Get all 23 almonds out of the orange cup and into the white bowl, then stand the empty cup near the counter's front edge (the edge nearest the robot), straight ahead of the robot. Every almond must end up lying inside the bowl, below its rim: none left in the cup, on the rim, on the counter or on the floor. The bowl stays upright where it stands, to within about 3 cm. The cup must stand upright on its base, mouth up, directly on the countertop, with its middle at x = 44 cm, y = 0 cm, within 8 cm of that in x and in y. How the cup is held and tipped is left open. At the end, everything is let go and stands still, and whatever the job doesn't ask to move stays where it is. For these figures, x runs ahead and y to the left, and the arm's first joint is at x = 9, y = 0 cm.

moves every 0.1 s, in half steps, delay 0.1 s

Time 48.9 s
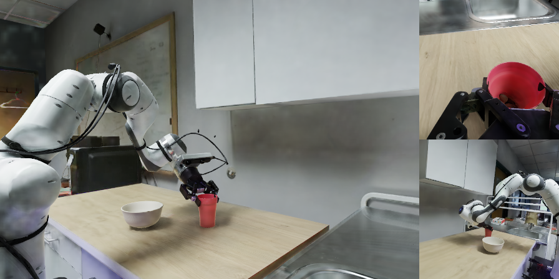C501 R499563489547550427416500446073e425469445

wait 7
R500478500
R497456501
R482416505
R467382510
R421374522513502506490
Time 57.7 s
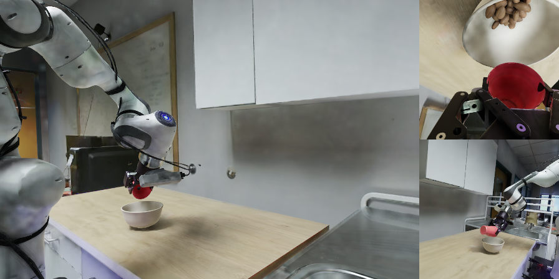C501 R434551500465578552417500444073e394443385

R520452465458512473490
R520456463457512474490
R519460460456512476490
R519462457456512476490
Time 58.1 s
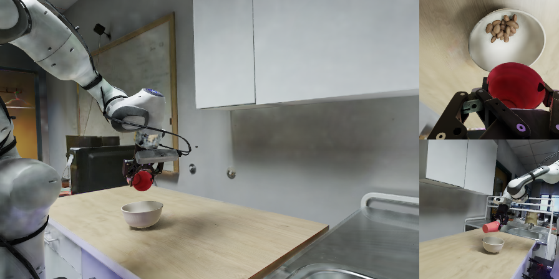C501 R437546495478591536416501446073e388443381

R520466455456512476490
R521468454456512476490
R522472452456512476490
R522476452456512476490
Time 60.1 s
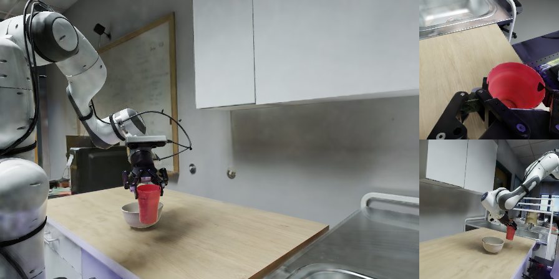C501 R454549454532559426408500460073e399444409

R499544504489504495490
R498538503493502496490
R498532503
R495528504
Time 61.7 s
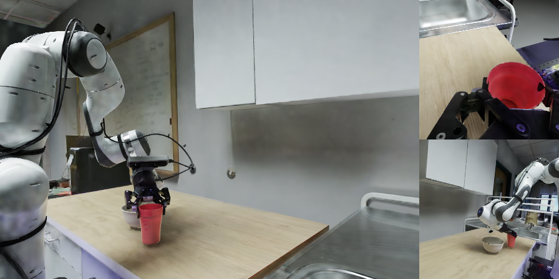C501 R456561452533550420408499461073e410449420

R496506507
R499504502
R500502500
hold
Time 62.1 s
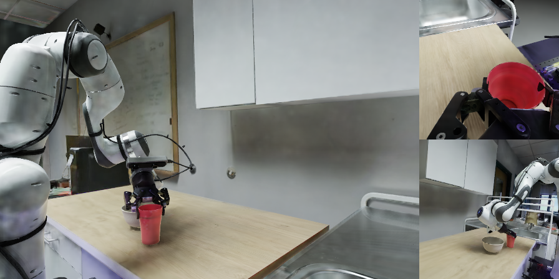C501 R455562453534550420408500461073e410449421

hold
hold
hold
hold
R498500499502500501515
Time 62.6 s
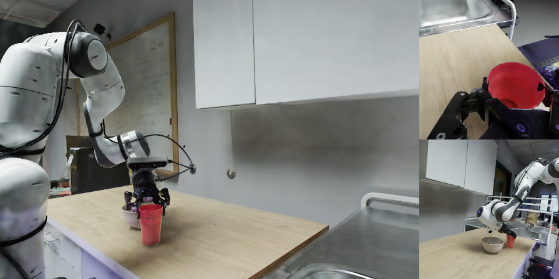C501 R455562453533550420408500461073e410449421

R498500499502500501515
R498500499500500500515
R497500498500502500509
R497498498
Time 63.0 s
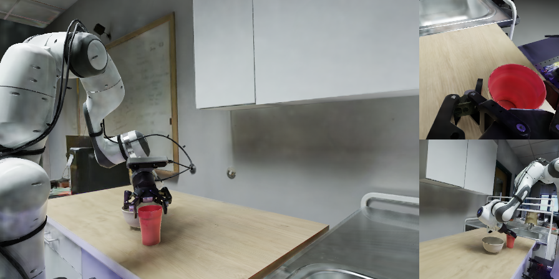C501 R455563453534551421408500461088e410449421

R497498498
R497498498
R497498498
R497498498
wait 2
R494482513
R489466528
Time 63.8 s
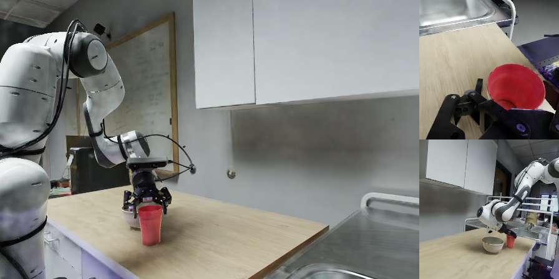C501 R455563453533551421408500462088e410449421

R480430549
R473402563
R473386563
R475380556
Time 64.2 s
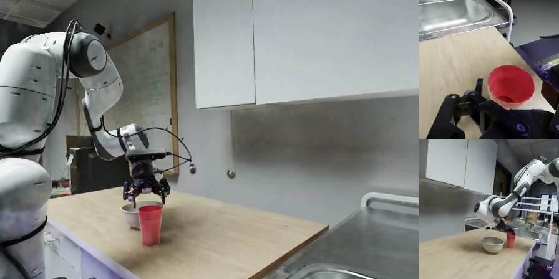C501 R452552461533551420407501463088e408449421

R483402537
R490426522
R496458509497496505500
R498480503497496505500
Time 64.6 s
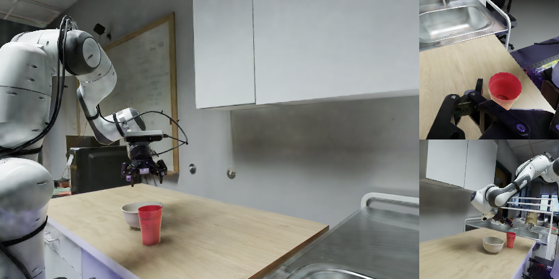C501 R450540465533551421407502463088e406448419

R498492499497498505500
R498494499
R498494499
R498494499
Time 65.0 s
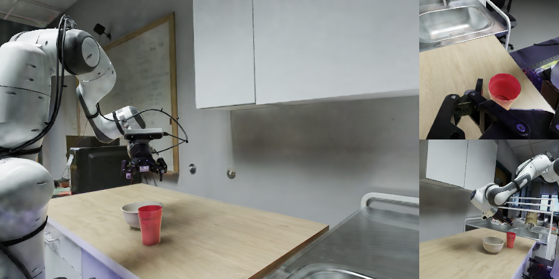C501 R450539466533552421407501462088e405448419

R500494500
hold
hold
hold
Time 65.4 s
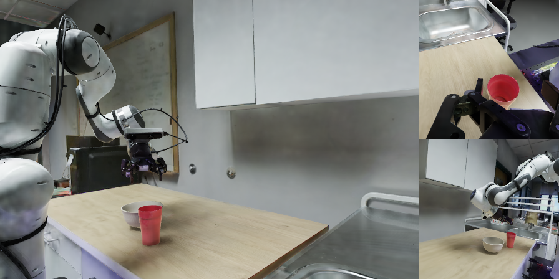C501 R450538466533551421408499462088e405448419

hold
hold
hold
hold
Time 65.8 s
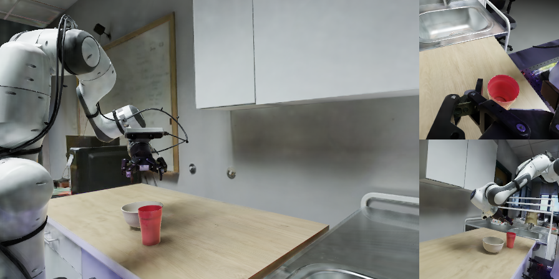C501 R450538465532551420408499462088e405448419

hold
hold
hold
hold
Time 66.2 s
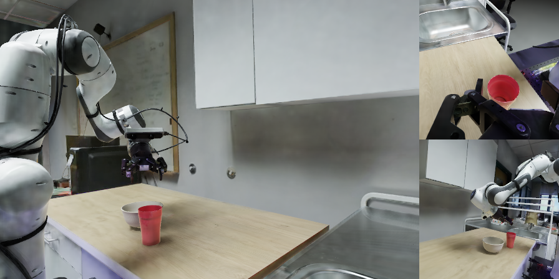C501 R450538465533551420408499462088e405448419

hold
hold
hold
hold
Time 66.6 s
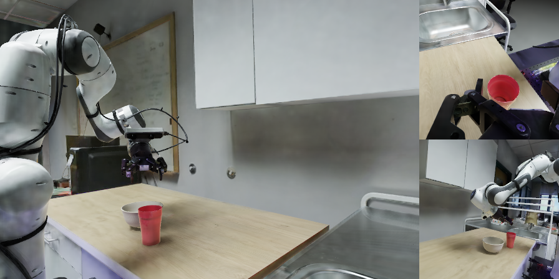C501 R450538465533551420408499462088e405448419

hold
hold
hold
hold
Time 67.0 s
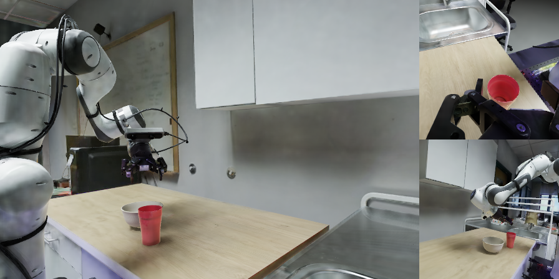C501 R450538465533551420408499462088e405448419

done
